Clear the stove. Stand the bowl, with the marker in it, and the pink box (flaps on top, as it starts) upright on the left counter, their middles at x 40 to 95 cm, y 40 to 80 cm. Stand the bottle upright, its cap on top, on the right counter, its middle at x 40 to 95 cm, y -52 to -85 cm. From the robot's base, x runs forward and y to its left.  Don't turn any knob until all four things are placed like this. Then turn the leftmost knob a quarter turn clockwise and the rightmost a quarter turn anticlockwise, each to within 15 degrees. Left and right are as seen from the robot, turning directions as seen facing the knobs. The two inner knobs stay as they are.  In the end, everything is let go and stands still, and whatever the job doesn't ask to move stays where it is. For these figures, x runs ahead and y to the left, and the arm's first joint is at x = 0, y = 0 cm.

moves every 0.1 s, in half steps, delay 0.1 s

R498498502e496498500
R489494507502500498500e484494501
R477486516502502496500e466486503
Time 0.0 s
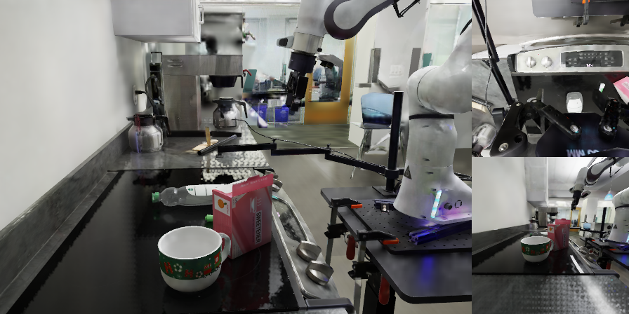C516 R542537511482598505504506400088e662441469

R460476527505502492500e441478506
R439468533507504488500e413470507
R421464538507504485500e387464509
R401462537507504483500e361464511
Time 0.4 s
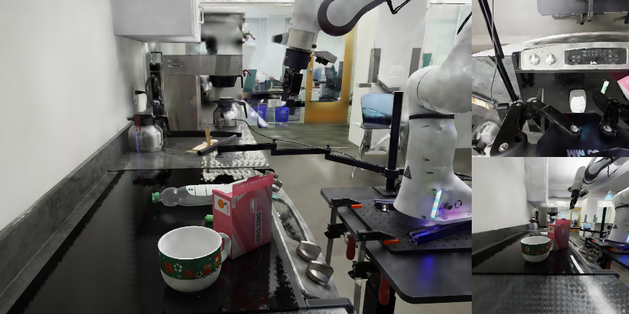C516 R537533515484598509503509400088e655439470

R381466531506504480500e336468514
R362474526506504478500e318476516
R344484514506502476500e300488517
R329498503506500476500e288502516
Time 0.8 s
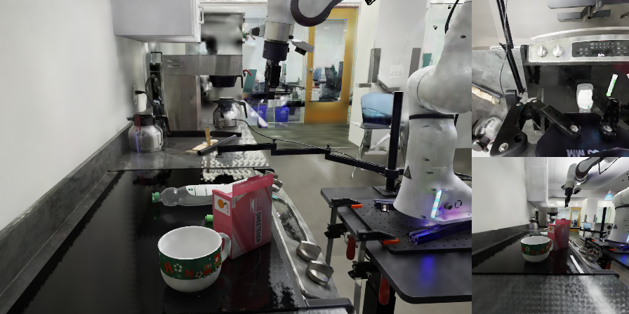C516 R521528519492599513504513401088e636435471

R318514490504500476500e278520513
R313532476502498476500e277540511
R314550466500498476500e279562511
R317566454498498476500e283580510
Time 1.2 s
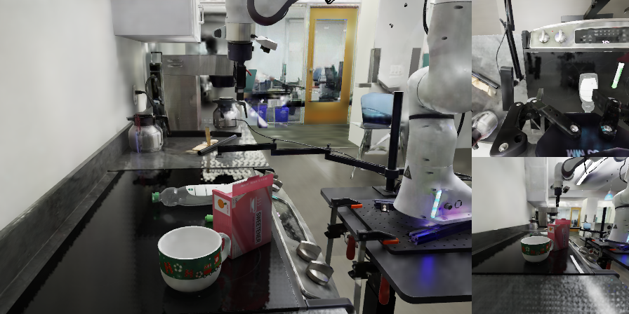C516 R496531515501599515508515401088e609438472

R324580440498496478500e293600504
R333592427496496480500e305614501
R348604420493496481500e321628500
R364610415491496481500e340638498
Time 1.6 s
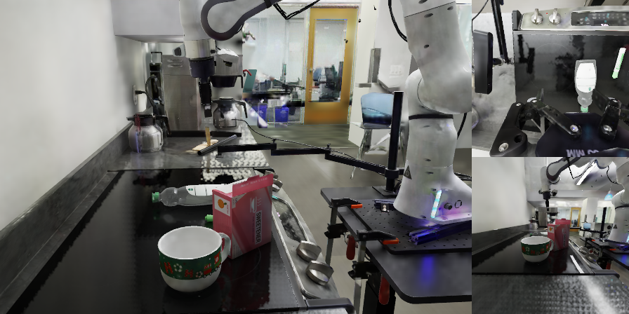C516 R474544505510598514514513402088e583451473

R382612415489496483500e358642497
R398612416489498483500e376644497
R416606421489500485500e394642496
R431598427489500487500e412634495
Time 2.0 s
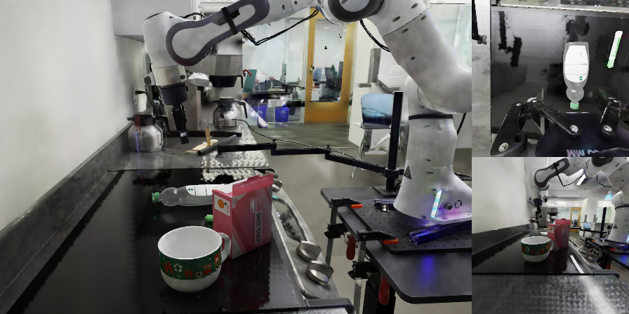C516 R460562492519598510518506402088e565468472

R445584436489500489500e430620495
R458568447491502491500e446604496
R467550457492502493500e460584497
R476530470494504498500e474560498
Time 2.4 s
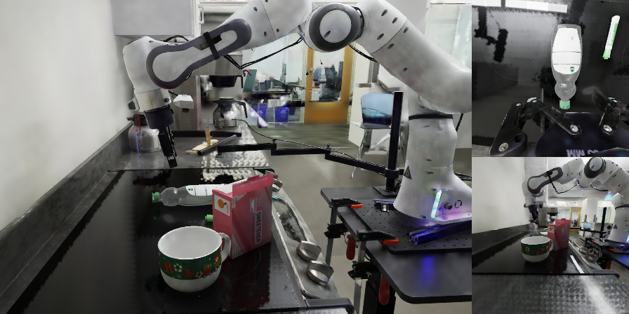C516 R454575483523597506520501402088e556482471

R485512481e484536499
R491498489
R497492492
R498490494
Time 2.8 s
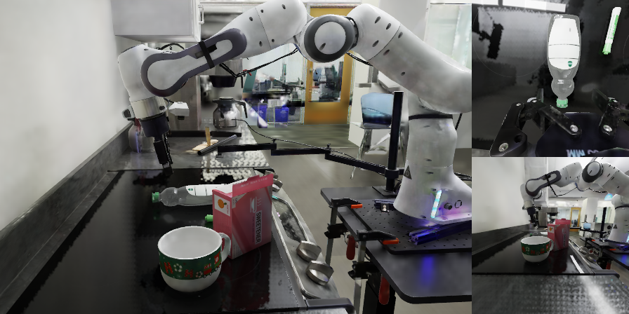C516 R452578482523597505520500402088e554486471

R500492494
R502494494
R500496494
hold
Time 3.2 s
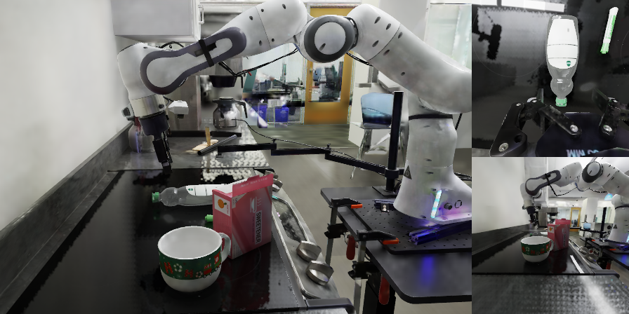C516 R452577481524597504518500402088e554487471

hold
hold
hold
hold
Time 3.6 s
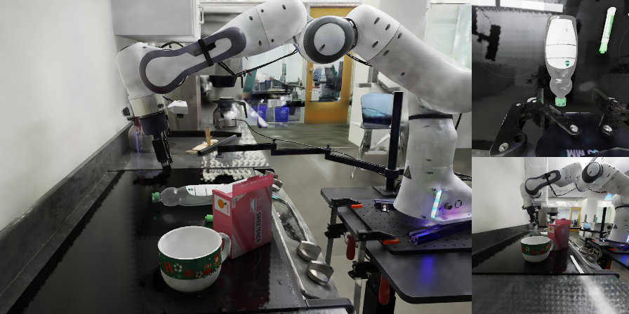C516 R452577481524597504518499402088e554488471

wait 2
R504530502
R506560502500502498500
R506560502
R508576505
R510582507
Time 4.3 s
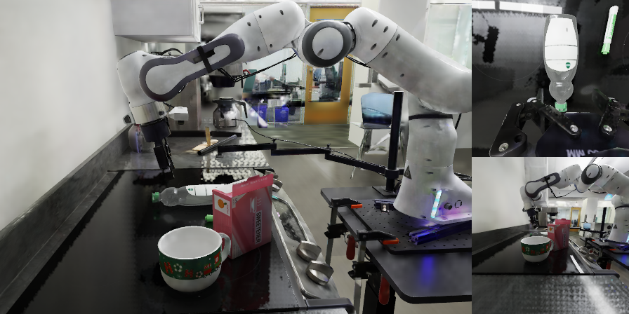C516 R454584481527596503517499401088e553490471

R514590507
R519592509
R517570509
R513550509
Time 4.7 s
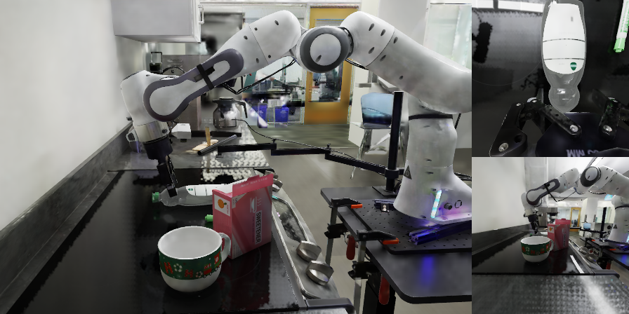C516 R456597481527596503517499401088e552493471

R510534507
R506522506
R506516506
R504512506
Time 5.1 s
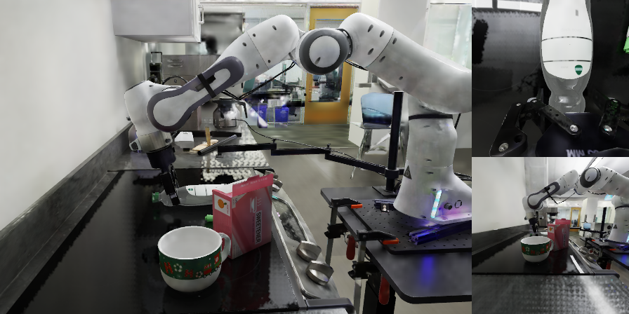C516 R457601481527596503517499401088e552493471

R502510506
R502508506
R502506506
R502506506
R502506506
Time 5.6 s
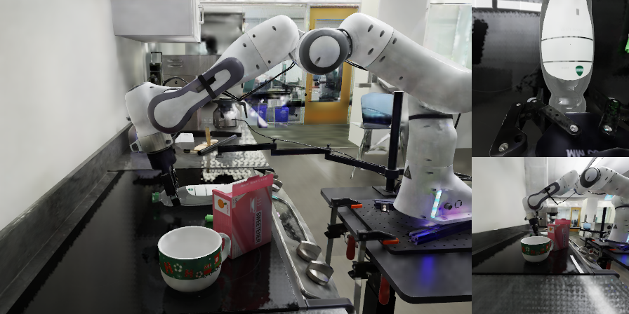C516 R457602481526596503517499401088e552493471

R504504504
R506500502
R506494500500500502460
R506490498500500502460
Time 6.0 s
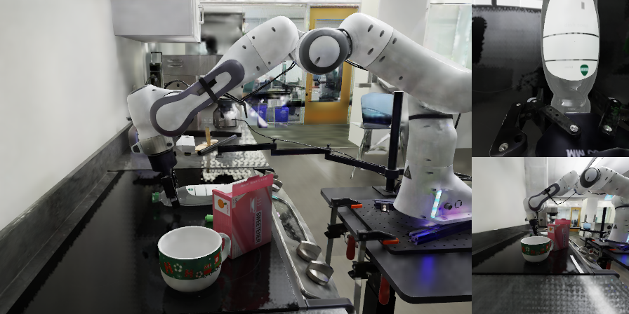C516 R457604482524597503516499401086e552493472

R504490498500500500460
R504494498500500500460
R502500498500500500460
R500504500500500500460
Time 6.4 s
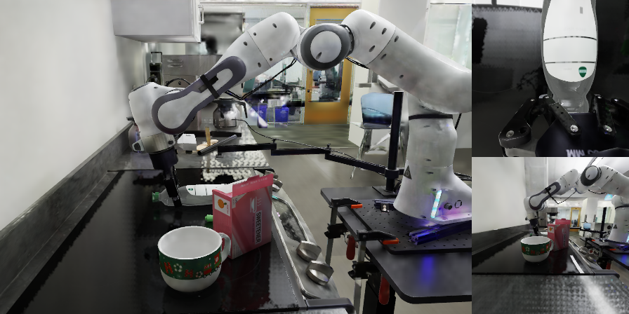C516 R457602482524597503516499401058e552491472

R498496500500500500460
R496488500500500500460
R496462500
R498440500
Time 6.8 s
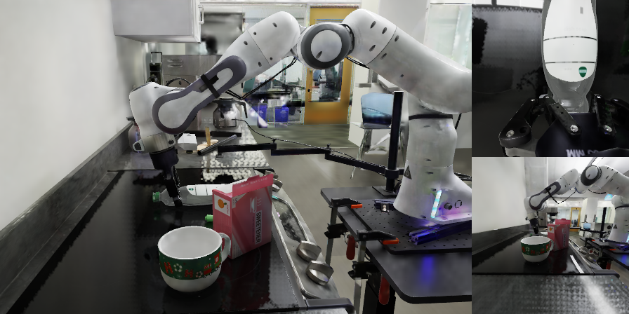C516 R457601482524597503516499401058e553490472

R500444500
R506460498
R510480499
R512494499
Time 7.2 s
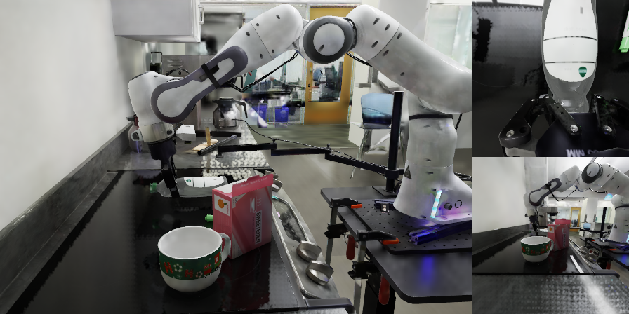C516 R456594482522598504516500401058e554487472

R512500499500500494490
R510498499
R506498498
hold
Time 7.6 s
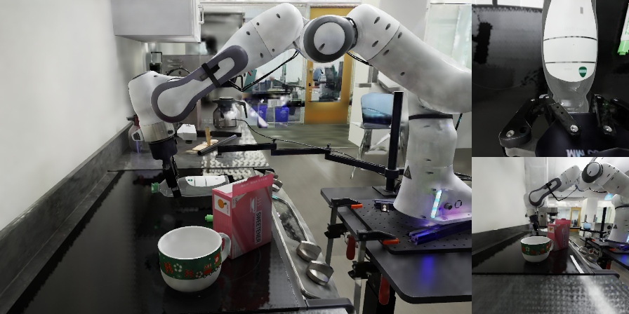C516 R457595482524597503516499401058e554487472

R498496500
R496496500
R494496500
R494498500
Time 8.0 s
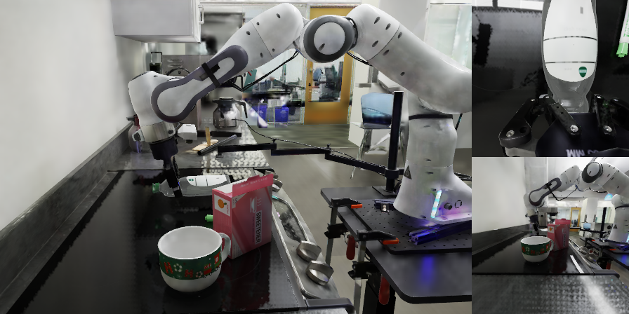C516 R458594482524597503516499401058e554486471

R496500500
hold
R498504502
R498504502
R498504502
R515484517
R531466534
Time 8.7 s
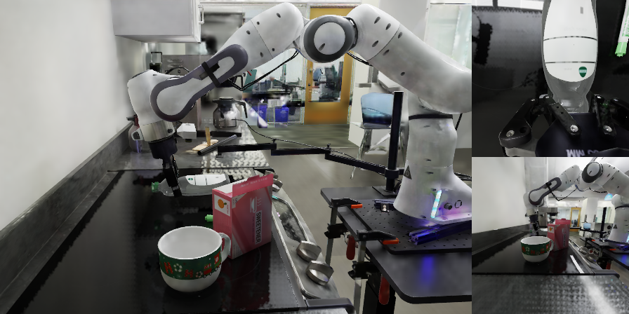C516 R457594482524597504516500401058e554485472

R547448548
R562434555
R572428556
R578426556496494500490
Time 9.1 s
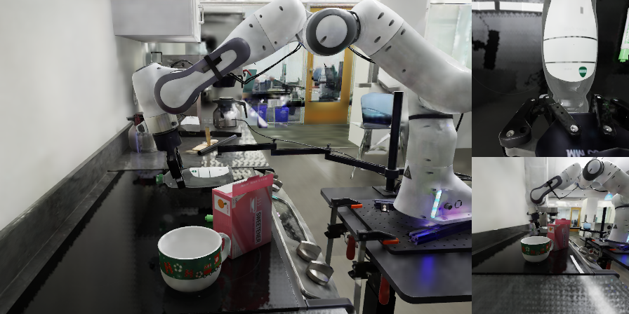C516 R461587490525597504514501401058e557480473

R580430554496494500490
R580434552498494502490
R578436550498494502490
R576438550498494502490
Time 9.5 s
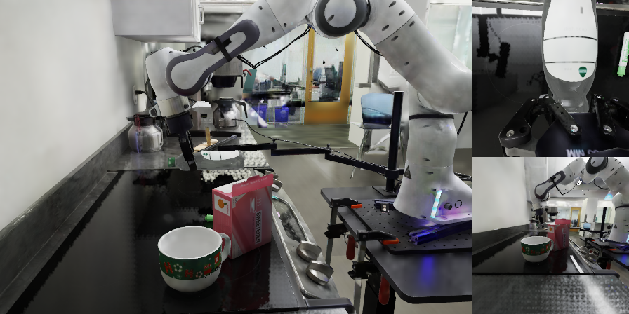C516 R470577498526597503514500401058e564469476

R574438552500492502490
R572440554500492502490
R572440556500492502490
R572440558500492502490
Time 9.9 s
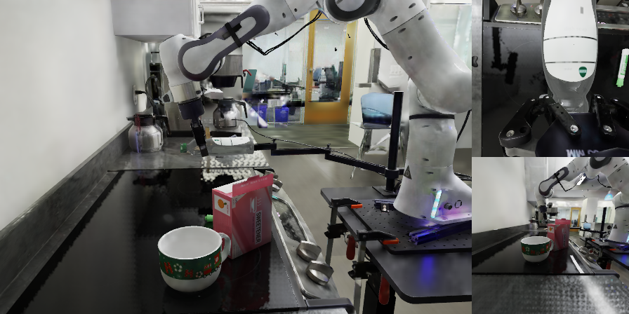C516 R478568507525597503514499401058e571461478

R572440560500492502490
R572440562500492502490
R572440562500492500490
R570440561502492500490
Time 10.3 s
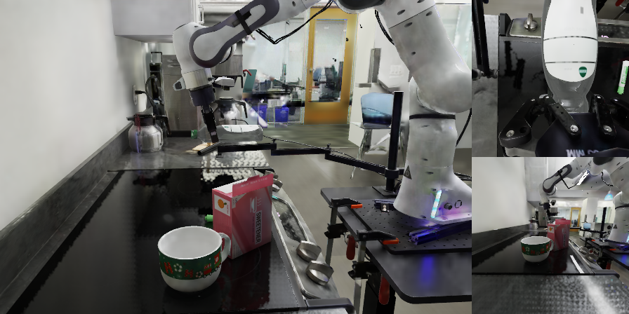C516 R485559516524597502514499401058e578455480

R565442563502492506490
R563444565499492510490
R561448567498492524490
R557450569495492536490
